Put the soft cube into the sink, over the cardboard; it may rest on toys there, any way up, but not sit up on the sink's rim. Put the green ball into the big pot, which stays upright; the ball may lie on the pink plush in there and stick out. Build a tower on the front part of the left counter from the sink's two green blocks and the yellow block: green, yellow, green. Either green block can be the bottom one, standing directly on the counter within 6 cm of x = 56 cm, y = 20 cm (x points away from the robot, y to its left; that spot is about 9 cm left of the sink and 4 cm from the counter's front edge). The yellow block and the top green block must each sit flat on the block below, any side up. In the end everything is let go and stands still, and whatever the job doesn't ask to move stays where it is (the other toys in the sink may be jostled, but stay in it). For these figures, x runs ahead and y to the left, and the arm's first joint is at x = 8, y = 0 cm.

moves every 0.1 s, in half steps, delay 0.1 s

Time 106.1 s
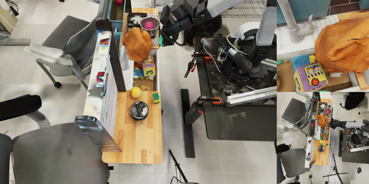C563 R535682427433571522530499595053

R521488661494536494500
R529502660493538490500
R532504642493536490500
R529500626492532492500
R525496592492526492500
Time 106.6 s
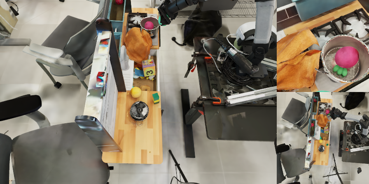C563 R537681459441572536551499586053

R520496567492520494500
R518498535492514494500
R517498517492510496500
R518500509494508496500
R516498509494508496500
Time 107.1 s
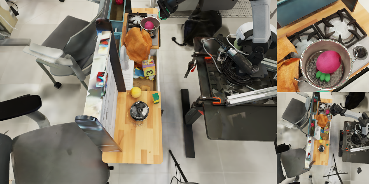C563 R538681466444574538555499583053

R513496511494508498500
R513496511496508498500
R511496511496508498500
R508496506498506500500
R504496504
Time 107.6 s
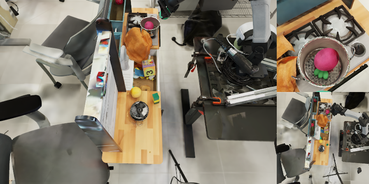C563 R539681467446575538558500582053

hold
hold
hold
hold
R475518509
R453538517
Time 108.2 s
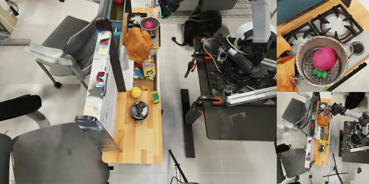C563 R539681468447575539559500581053

R428562530
R420578533
R426584530
R435582522
R451572509
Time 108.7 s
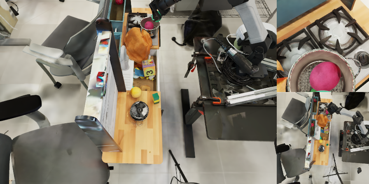C563 R528697477448576539560500580053

R460562504
R468544496504496504500
R468528498506496506500
R468508498506496508500
R466496498507496510500
